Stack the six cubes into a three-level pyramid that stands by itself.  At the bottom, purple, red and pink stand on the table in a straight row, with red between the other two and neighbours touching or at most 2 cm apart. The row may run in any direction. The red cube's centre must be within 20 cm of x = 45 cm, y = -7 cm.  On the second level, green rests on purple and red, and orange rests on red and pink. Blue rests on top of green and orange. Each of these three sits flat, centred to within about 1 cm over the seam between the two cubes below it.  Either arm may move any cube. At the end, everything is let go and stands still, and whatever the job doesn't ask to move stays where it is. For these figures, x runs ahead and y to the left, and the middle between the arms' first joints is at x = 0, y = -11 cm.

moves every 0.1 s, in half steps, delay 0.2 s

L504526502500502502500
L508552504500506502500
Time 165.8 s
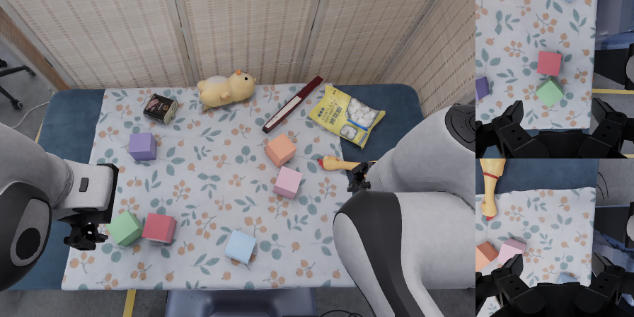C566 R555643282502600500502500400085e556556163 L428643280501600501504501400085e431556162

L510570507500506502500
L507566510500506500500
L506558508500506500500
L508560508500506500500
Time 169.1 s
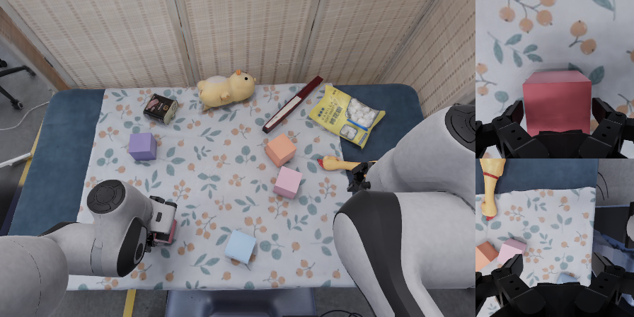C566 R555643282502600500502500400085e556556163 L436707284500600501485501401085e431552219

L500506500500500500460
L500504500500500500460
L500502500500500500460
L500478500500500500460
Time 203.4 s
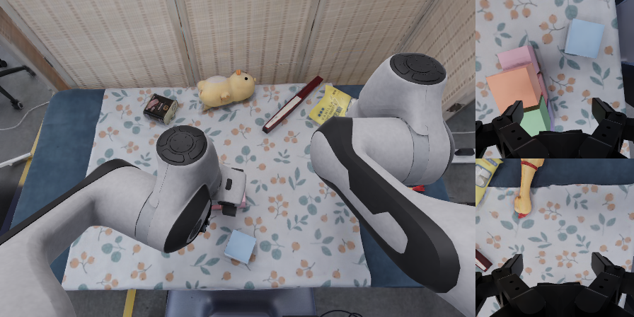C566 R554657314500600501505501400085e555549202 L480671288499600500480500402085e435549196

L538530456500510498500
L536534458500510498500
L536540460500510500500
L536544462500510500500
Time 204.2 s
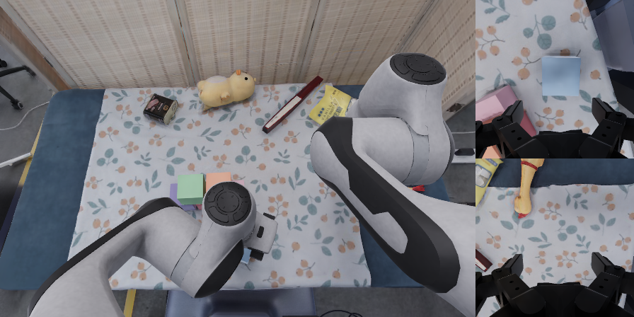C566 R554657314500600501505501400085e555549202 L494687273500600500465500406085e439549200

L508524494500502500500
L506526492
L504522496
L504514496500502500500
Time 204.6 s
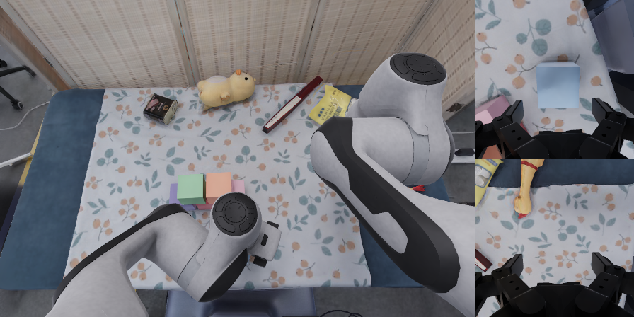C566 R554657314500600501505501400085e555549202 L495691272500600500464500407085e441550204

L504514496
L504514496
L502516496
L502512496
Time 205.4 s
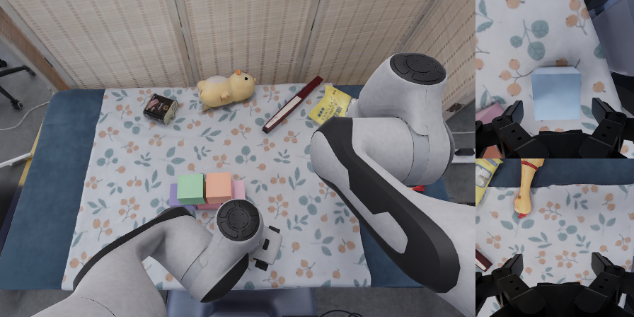C566 R554657314500600501505501400085e555549202 L496696271500600500463500407085e443551210

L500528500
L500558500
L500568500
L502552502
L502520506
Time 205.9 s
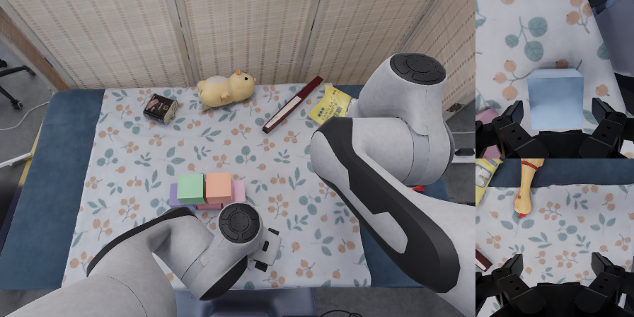C566 R554657314500600501505501400085e555549202 L496705270500600499463499407085e445553216

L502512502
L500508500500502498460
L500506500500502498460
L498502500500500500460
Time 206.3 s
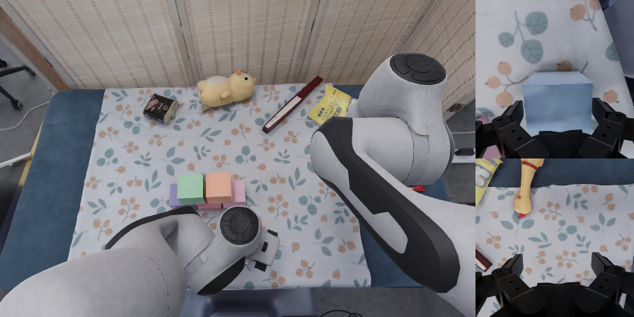C566 R554657314500600501505501400085e555549202 L496708271500600500463500407082e447555222

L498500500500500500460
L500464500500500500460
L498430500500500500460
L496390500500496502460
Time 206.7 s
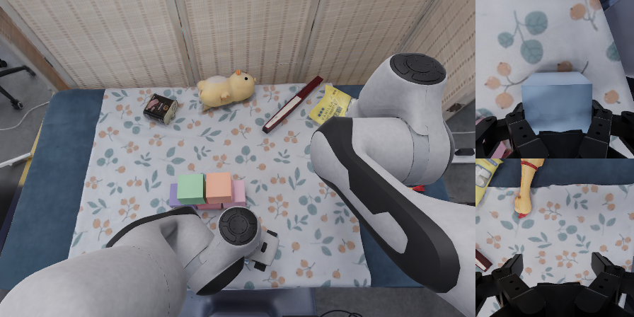C566 R554657314500600501505501400085e555549202 L496708271501600500462501407065e446554218

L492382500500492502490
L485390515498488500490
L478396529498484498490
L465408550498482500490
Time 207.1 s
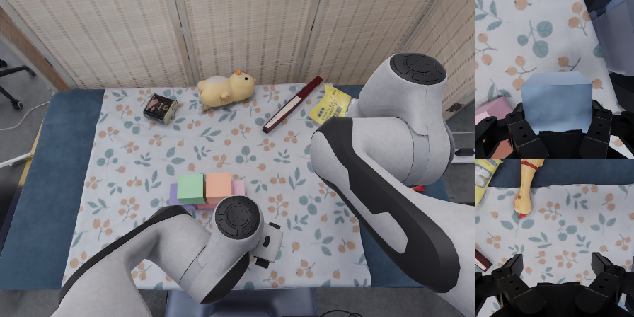C566 R554657314500600501505501400085e555549202 L495684273500600501468501405065e440550201

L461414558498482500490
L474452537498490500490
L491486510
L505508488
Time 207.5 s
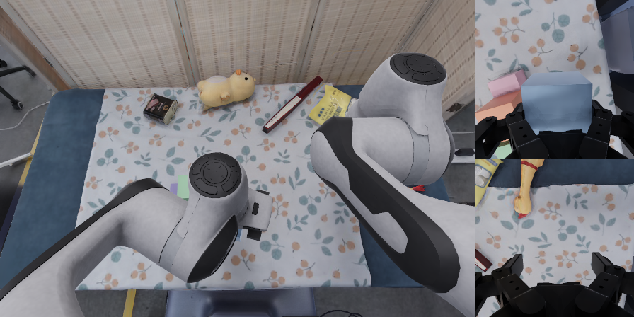C566 R554657314500600501505501400085e555549202 L488668284501600500479501402065e435549192

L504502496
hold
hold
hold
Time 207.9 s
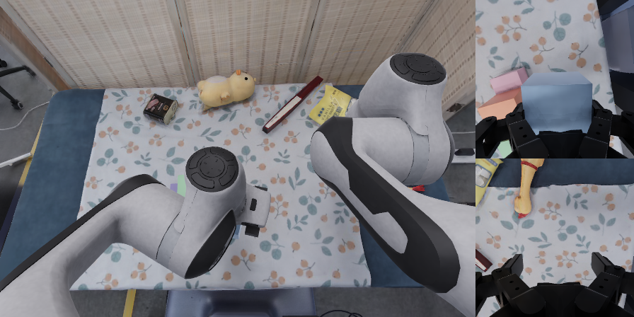C566 R554657314500600501505501400085e555549202 L489669283500600501479501402065e435549192

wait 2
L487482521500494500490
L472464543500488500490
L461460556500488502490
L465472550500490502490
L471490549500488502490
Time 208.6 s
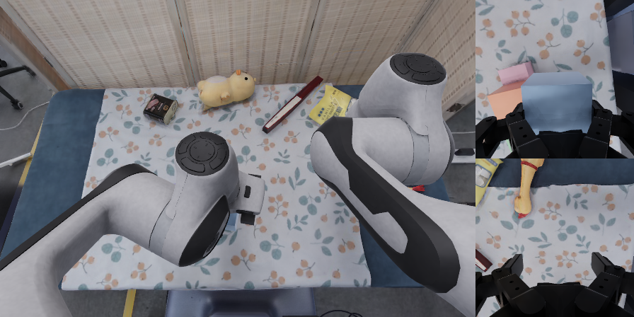C566 R554657314500600501505501400085e555549202 L484663289501600501486501401065e435549193

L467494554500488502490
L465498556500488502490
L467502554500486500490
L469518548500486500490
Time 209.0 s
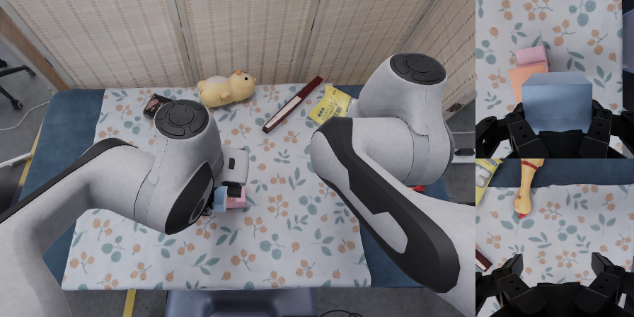C566 R554657314500600501505501400085e555549202 L477661300500600501494501400065e435549199

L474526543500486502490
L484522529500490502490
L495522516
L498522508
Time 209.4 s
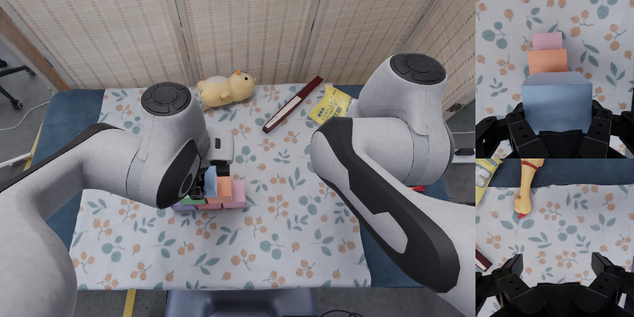C566 R554657314500600501505501400085e555549202 L472665308500600500504500400065e436550206

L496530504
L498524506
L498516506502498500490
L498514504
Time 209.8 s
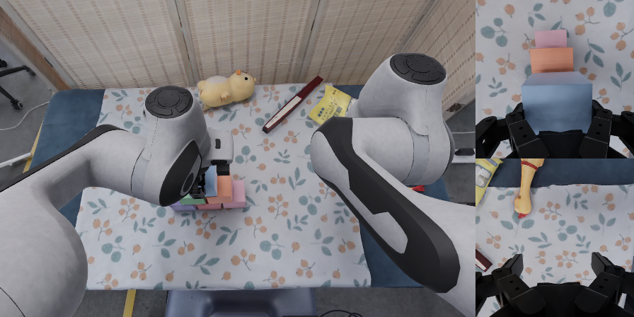C566 R554657314500600501505501400085e555549202 L472669309500600500504500400065e436550210

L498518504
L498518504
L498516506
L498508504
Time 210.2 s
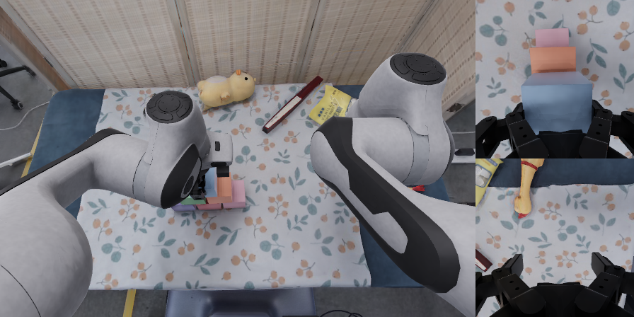C566 R554657314500600501505501400085e555549202 L472672309501600500505500400065e436550211

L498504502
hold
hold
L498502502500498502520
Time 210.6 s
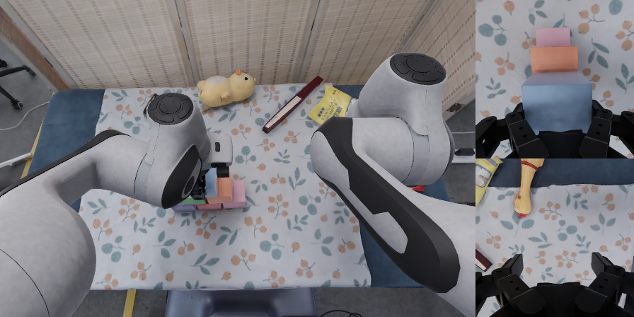C566 R554657314500600501505501400085e555549202 L471673309501600500505500400065e437551212

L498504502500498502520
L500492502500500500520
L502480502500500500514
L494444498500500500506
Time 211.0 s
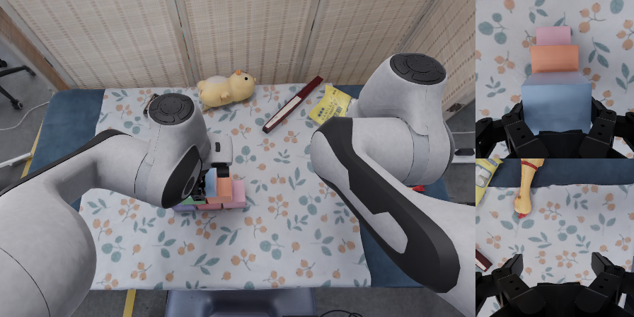C566 R554657314500600501505501400085e555549202 L471673309500600501505501400079e436550211

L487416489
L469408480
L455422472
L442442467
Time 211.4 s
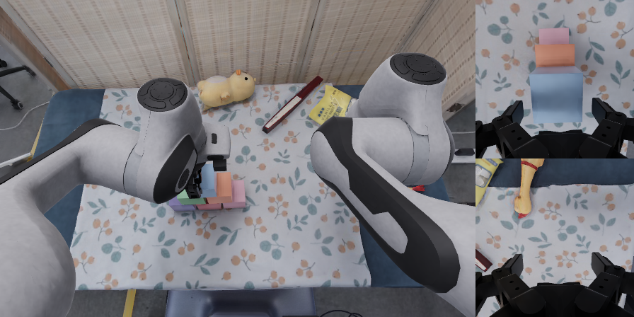C566 R554657314500600501505501400085e555549202 L467657308499600501505501400085e435549201

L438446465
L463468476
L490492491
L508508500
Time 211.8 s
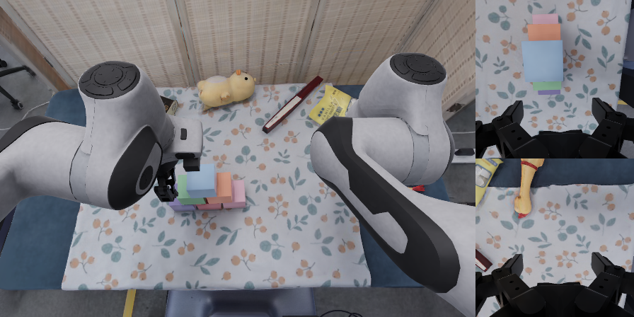C566 R554657314500600501505501400085e555549202 L457647302500600501505501400085e433549192

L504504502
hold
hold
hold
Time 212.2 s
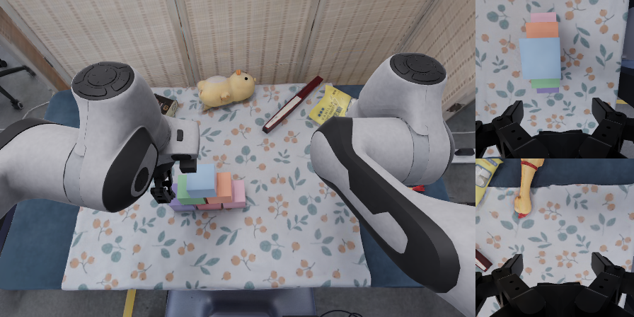C566 R554657314500600501505501400085e555549202 L458648303500600501505501400085e432549191

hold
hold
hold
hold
